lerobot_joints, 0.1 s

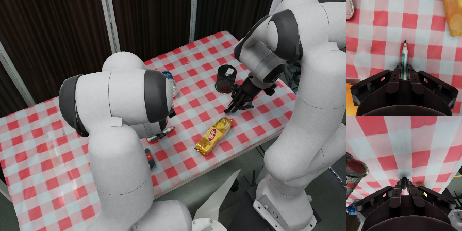R joints -1 15 -18 -147 57 137 -18, 386 -308 41, 5 51 -86, -99 11 1, 13. L joints -9 20 -18 -145 -13 169 28, 415 20 25, 1 -17 -98, -100 -8 1, 14. Camera -221 270 1114, 52 -26 -82, -44 -90 0
{"right_j1.pos": -0.9, "right_j2.pos": 14.8, "right_j3.pos": -18.3, "right_j4.pos": -146.9, "right_j5.pos": 56.6, "right_j6.pos": 137.3, "right_j7.pos": -17.6, "right_grip.pos": 16, "left_j1.pos": -8.8, "left_j2.pos": 20.2, "left_j3.pos": -18.4, "left_j4.pos": -144.9, "left_j5.pos": -13.2, "left_j6.pos": 168.8, "left_j7.pos": 27.6, "left_grip.pos": 17}

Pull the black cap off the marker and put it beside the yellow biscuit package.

{"right_j1.pos": -0.8, "right_j2.pos": 16.4, "right_j3.pos": -18.0, "right_j4.pos": -145.4, "right_j5.pos": 57.0, "right_j6.pos": 137.9, "right_j7.pos": -18.0, "right_grip.pos": 40, "left_j1.pos": -8.8, "left_j2.pos": 19.3, "left_j3.pos": -18.6, "left_j4.pos": -145.0, "left_j5.pos": -13.2, "left_j6.pos": 168.1, "left_j7.pos": 27.4, "left_grip.pos": 40}
